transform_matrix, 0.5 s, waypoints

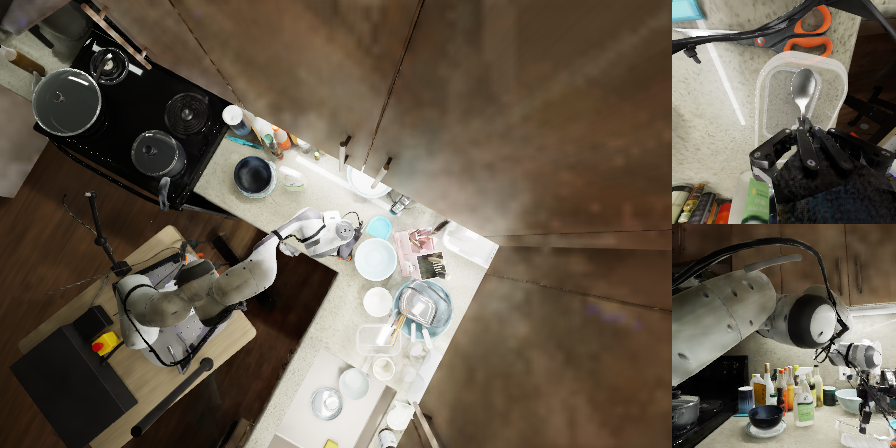R 670 -215 207, -20 13 -97, -95 -26 16, 9. Camera 692 -266 1555, 4 4 -100, 76 -65 0
matrix: 0.232 -0.952 -0.201 0.670 -0.957 -0.261 0.128 -0.215 -0.175 0.163 -0.971 0.207; gripper: 0.009

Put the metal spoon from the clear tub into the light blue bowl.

matrix: 0.233 -0.947 -0.219 0.655 -0.953 -0.268 0.143 -0.211 -0.194 0.175 -0.965 0.263; gripper: 0.000
